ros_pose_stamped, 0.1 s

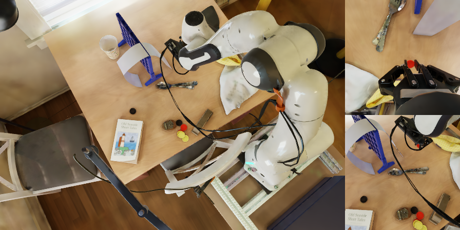R 574 -39 52, 2 -2 -100, 100 -3 2, 31. Camera 161 366 1236, 19 -13 -97, -60 -80 -1
pose: {position: {x: 0.5744, y: -0.0394, z: 0.0515}, orientation: {x: 0.718, y: 0.696, z: 0.002, w: 0.013}}
gripper: {position: 0.0306}

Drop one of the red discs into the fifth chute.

pose: {position: {x: 0.5944, y: -0.0362, z: 0.1077}, orientation: {x: 0.708, y: 0.698, z: 0.080, w: -0.074}}
gripper: {position: 0.0000}
